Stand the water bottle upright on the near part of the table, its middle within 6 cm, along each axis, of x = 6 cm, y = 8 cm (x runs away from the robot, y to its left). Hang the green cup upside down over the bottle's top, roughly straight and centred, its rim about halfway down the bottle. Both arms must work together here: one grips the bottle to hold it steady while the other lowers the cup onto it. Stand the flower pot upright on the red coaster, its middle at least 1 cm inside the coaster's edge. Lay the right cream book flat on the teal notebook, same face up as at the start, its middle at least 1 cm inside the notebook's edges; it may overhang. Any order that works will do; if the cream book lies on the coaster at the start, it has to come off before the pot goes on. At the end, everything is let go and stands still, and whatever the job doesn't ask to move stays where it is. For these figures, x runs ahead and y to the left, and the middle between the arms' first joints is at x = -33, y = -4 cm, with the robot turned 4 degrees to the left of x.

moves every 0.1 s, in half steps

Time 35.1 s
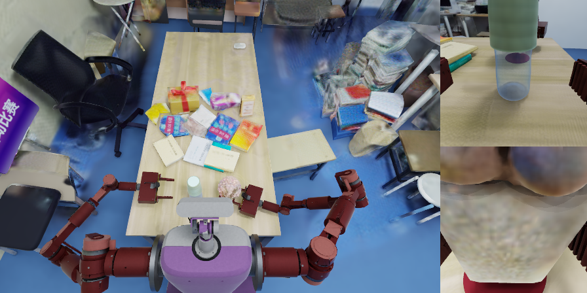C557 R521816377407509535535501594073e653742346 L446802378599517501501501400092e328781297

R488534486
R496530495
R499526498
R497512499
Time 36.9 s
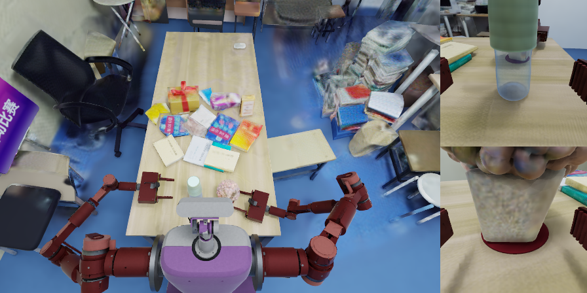C557 R532822370406509533533501594092e657741342 L446802378599517501501501400092e328781297

R568478477
R563466481
R558456483
R543464489
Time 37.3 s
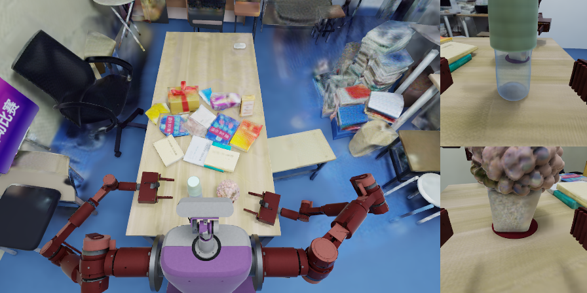C557 R544815366406509533533501594092e664732336 L446802378599517501501501400092e328781297

R529474492
R516488496
R504498500
hold
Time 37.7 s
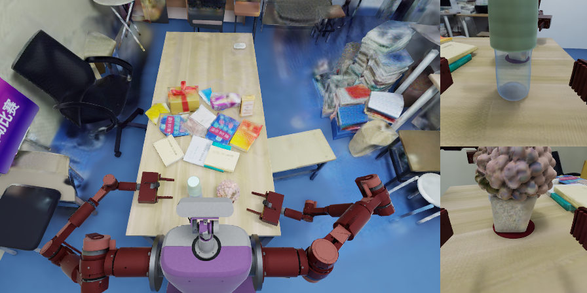C557 R547812365406509533534501594092e667728333 L446802378599517501501501400092e328781297

hold
hold
hold
hold
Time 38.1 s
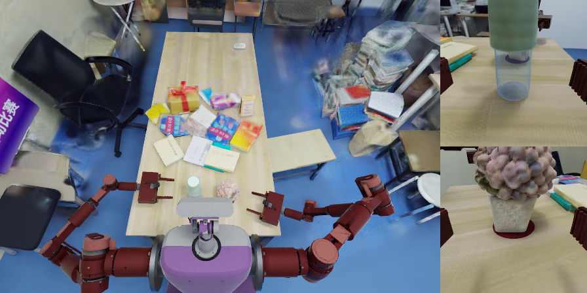C557 R547812365406509533534501594092e667728333 L446802378599517501501501400092e328781297

hold
hold
hold
hold
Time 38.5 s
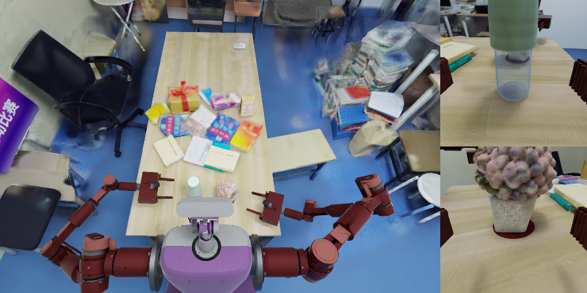C557 R547812365406509533534501594092e667728333 L446802378599517501501501400092e328781297

hold
hold
hold
hold
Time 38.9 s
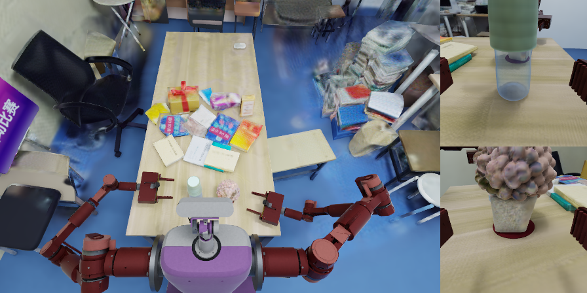C557 R547812365406509533534501594092e667728333 L446802378599517501501501400092e328781297

done
